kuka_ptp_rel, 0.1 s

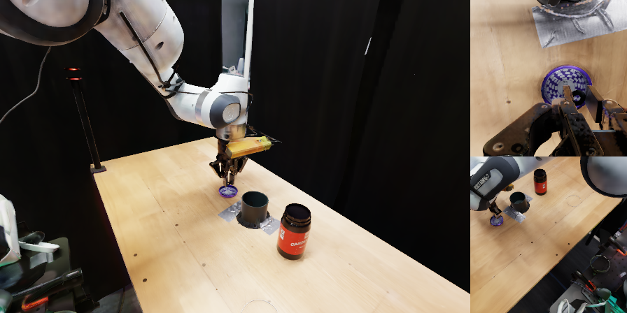R joints 15 44 6 -90 -5 134 -68, 657 242 54, -1 1 -100, -100 0 1, 18. Camera 307 -316 487, 49 74 -46, 84 -54 4

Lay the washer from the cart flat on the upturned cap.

PTP_REL {A1 -0.02, A2 0.42, A3 0.02, A4 0.01, A5 -0.10, A6 0.39, A7 0.06}
GRIP(0.4)
